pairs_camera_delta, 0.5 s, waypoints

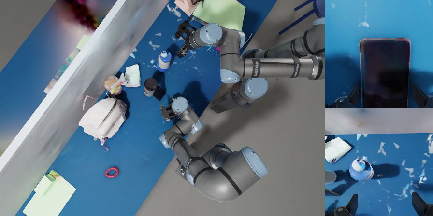R 104 -314 1197, -28 -9 96, 56 -82 9, 88. L 87 16 1447, 0 11 99, -42 -90 10, 87. Camera 1452, 0 -11 -99

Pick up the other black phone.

R: position x=+0 y=+0 z=+0 | L: position x=+0 y=+1 z=+8 rotation rx=+0.0 ry=+0.1 rz=+0.4
